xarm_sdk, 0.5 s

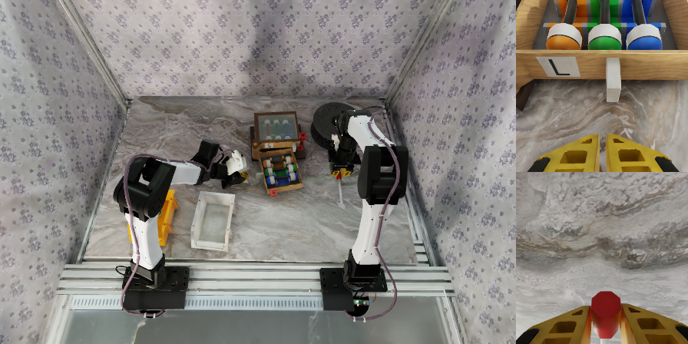R 354 -299 61, -22 0 -97, -1 -100 0, 16. L 358 40 35, 19 -79 -59, -97 -22 -1, 2. Camera -138 -15 952, 49 1 -87, 1 -100 0
right.set_servo_cartesian([353.7, -299.1, 61.4, 179.7, 12.9, -0.7])
right.set_gripper_position(151)
left.set_servo_cartesian([358.1, 39.7, 35.4, -179.1, -54.2, -77.8])
left.set_gripper_position(14)

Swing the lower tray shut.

right.set_servo_cartesian([353.4, -299.1, 61.3, 179.8, 13.0, -0.6])
right.set_gripper_position(15)
left.set_servo_cartesian([355.5, 33.6, 35.6, -180.5, -54.6, -77.5])
left.set_gripper_position(15)
